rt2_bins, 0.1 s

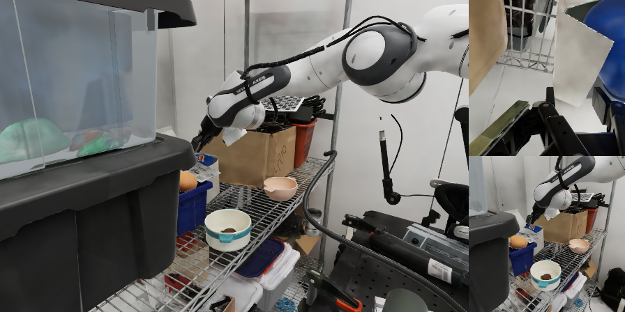R 918 -95 155, 60 10 -79, -26 96 -8, 44. Camera 185 579 453, 60 -74 -30, -78 -63 0

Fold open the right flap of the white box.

0 128 125 130 124 127 128 127
